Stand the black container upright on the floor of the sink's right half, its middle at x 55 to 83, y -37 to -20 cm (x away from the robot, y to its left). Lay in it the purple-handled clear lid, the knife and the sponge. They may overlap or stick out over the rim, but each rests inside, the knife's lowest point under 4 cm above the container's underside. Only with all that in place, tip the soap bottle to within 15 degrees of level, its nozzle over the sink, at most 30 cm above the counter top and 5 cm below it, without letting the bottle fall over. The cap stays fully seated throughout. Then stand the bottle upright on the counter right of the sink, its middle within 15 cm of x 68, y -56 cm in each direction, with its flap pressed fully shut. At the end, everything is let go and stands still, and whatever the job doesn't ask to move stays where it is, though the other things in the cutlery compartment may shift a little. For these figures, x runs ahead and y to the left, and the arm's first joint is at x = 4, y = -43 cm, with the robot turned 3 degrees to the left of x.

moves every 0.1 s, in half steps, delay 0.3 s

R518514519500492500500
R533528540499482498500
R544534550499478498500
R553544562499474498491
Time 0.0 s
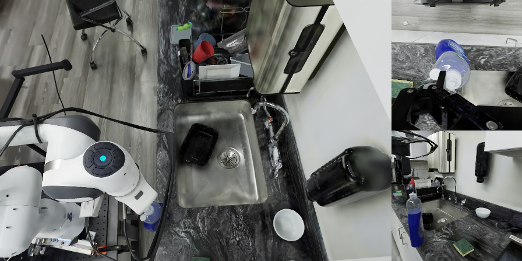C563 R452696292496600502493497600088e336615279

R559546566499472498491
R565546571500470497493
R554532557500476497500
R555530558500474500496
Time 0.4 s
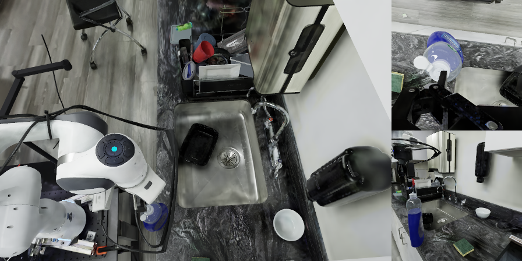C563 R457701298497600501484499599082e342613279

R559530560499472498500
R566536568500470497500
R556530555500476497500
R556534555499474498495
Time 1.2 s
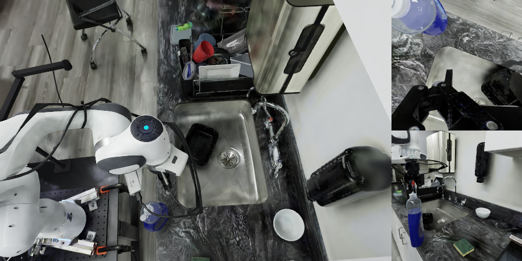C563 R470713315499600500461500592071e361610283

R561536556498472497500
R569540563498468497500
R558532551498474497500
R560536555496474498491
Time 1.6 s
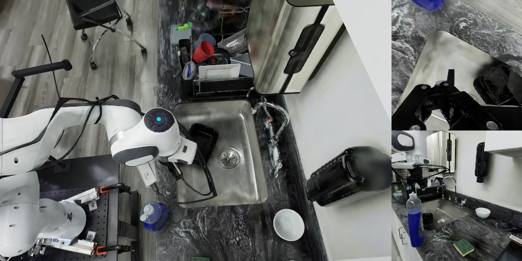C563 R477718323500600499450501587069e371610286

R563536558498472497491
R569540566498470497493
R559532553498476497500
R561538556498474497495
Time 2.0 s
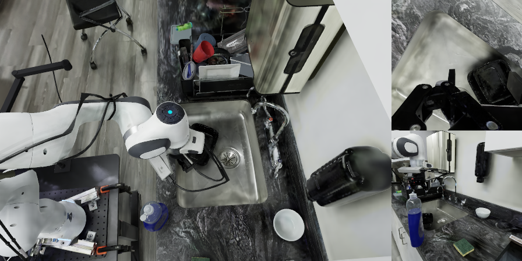C563 R483724330501600499440502580063e380611289

R564540559498472497495
R569544566498470497495
R557536554498476497500
R557544554498476497500
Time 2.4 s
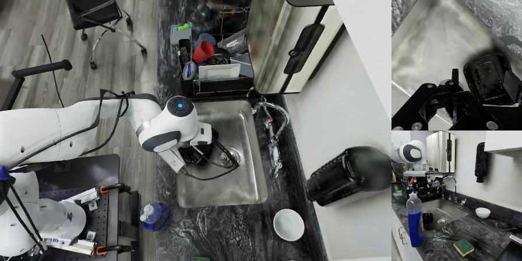C563 R490730338502600498431503572058e390614292

R560550555499476498500
R562558561499474498500
R554548549499480498500
R554554549499480498493
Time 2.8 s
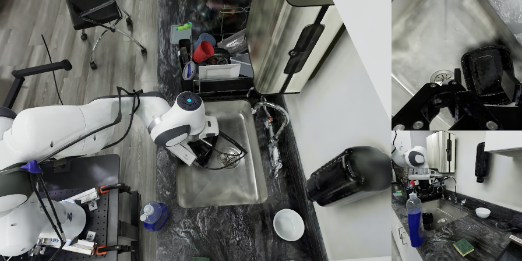C563 R497736345503600498423504564055e399618296

R554560549500480500493
R555568554500478500494
R547556544500484500500
R547564544500484500500
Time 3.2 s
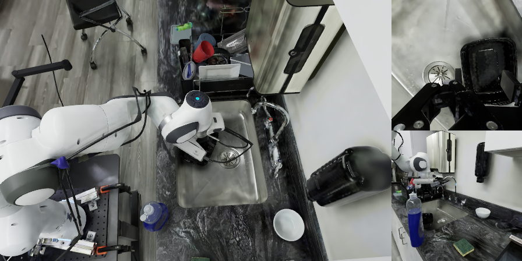C563 R502744352503600498418504557050e408624300

R546568543501486502500
R547576547501484502500
R541564539501488502500
R541570539501488502494
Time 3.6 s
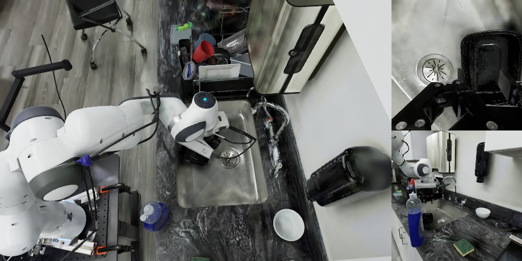C563 R507753358501600499414502551047e416631303

R541570539501488502494
R541568539503488500500
R538566536503490500500
R532546528503492500500
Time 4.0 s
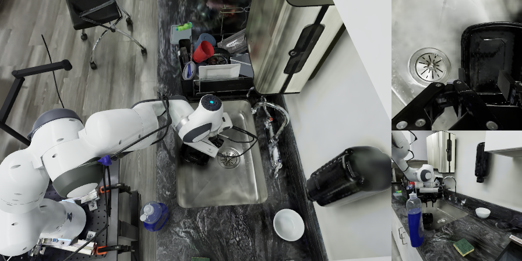C563 R510763362499600499412499547044e423639306

R528538524500492500500
R527530522500492500500
R523526520500492500500
R519526518500494500500
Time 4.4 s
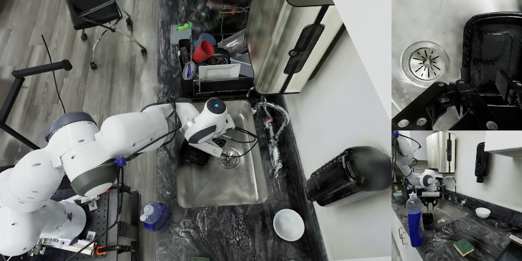C563 R513771366497600501410497544041e428646308

R517524515498494501500
R515522513498494501500
R515520513498494501500
R514518512498494501500
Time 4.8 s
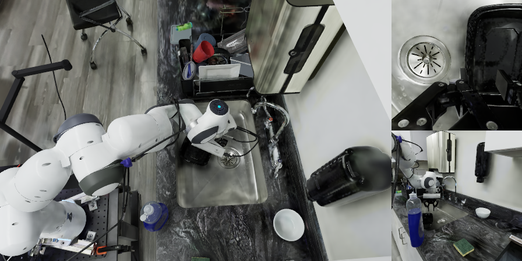C563 R515776368497600502410496542041e430651310

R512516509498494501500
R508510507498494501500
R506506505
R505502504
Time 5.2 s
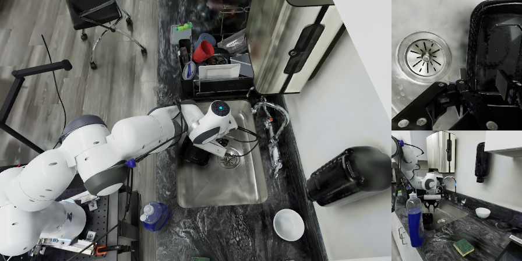C563 R517778370497600503409496542041e432654310

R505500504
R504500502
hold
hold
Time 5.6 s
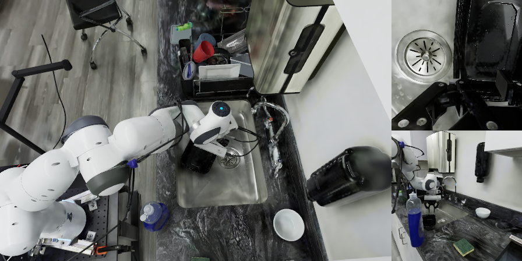C563 R517780370497600503409496541041e432655311

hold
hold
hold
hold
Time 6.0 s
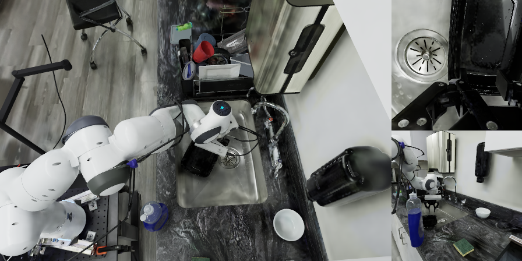C563 R517779370496600502408496540041e433656311

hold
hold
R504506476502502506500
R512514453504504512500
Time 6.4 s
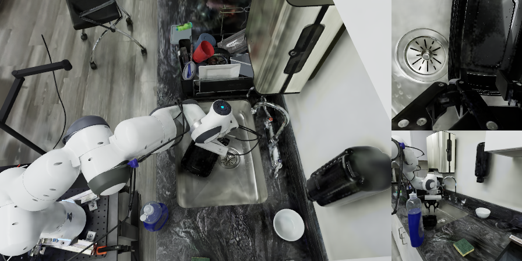C563 R518780371496600502408496539041e433657311

R519526430509506518500
R525536418513508523500
R522536430516508523500
R512554460515506516500
R502572493513504510500
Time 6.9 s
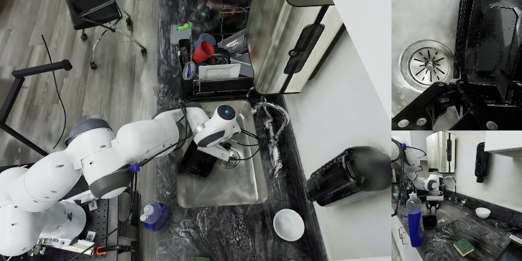C563 R519782363491600501409492540041e435658309

R494564515511504507500
R492560526509504505500
R498554524508504501500
R503546520507504499500
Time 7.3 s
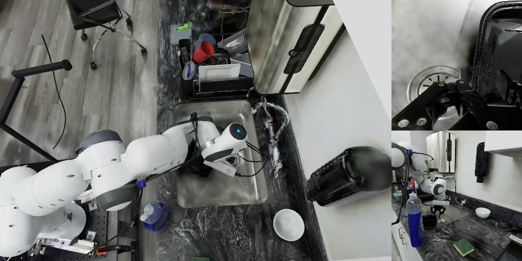C563 R521788353484599504410484541041e439663303

R506544518508504497500
R508530517508504497500
R509518515508504497500
R510506513506504498460
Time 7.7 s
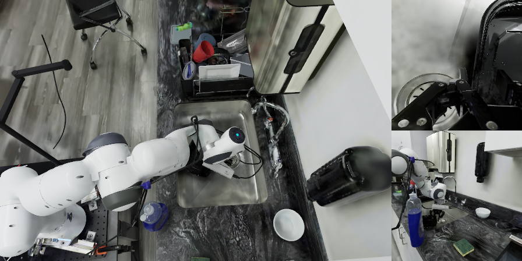C563 R519798355481598505411481541041e441670304

R510500513506502498460
R507500512506502498461
R504500512506502498471
R503502510506504498481
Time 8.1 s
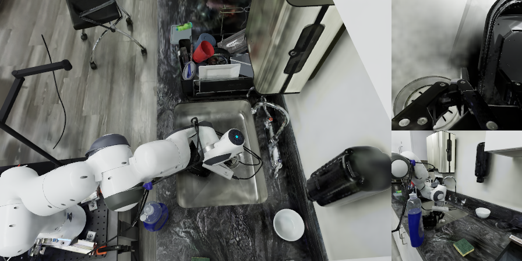C563 R519801355481598505411481541039e441672304

R503502508503502498485
R502504503503502498485
R501504502500502497485
R500504500
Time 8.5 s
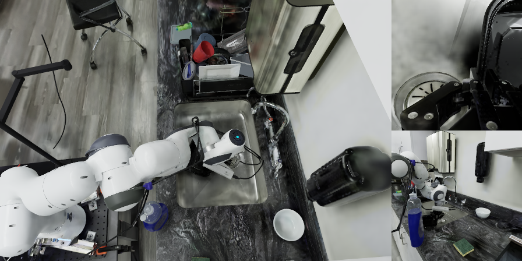C563 R520800356481598507411480541015e441673304

R499506498
R498506497
R498506497
R497488492
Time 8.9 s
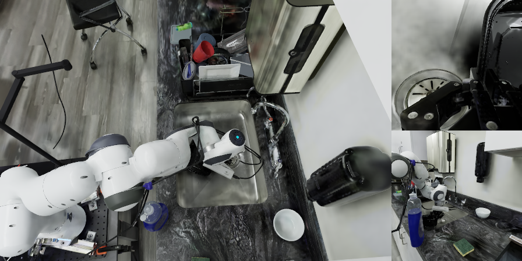C563 R520800357482598508411480542014e441673305

R497470490
R497450487
R496432482
R492436483
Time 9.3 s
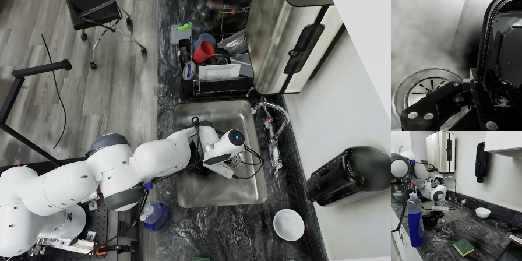C563 R520800357483598509411481542015e441672305

R488446484
R483460485
R482470486499500506490
R483474488499500506490
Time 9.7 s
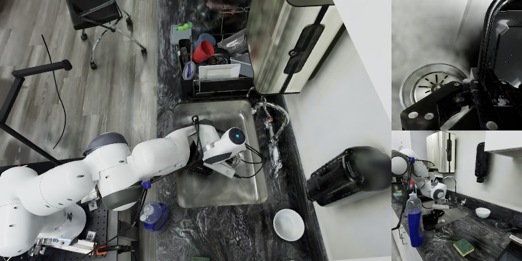C563 R522796357485598508411483542014e440670304

R487474490
R489478493
R490484497
R491492502
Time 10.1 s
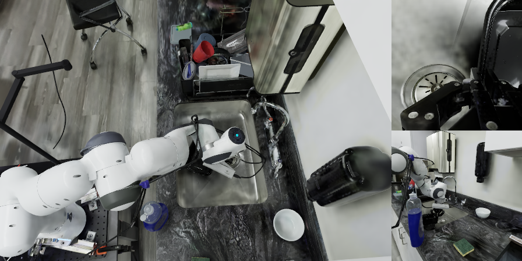C563 R521795356485598508411483542014e440668304

R495500504
R498504504
R502506503
R504504502
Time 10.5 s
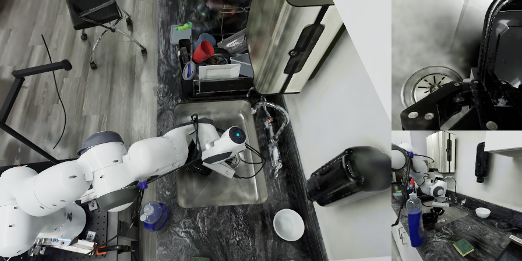C563 R520791355483598508411482542014e439665303

R504504502
R506504501
R504504502
R504504502
R504504502
R504504502
R509502488500490500490
R515500473500478500490
R521496456500464500490
R529492442500454500490
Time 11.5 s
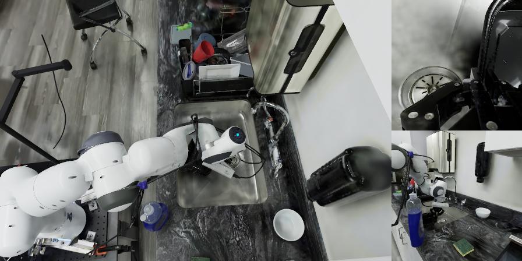C563 R519791355482598508411481542013e439665303

R534492433499448498490
R536492432499446498490
R534500436499448498490
R530510441498450497490
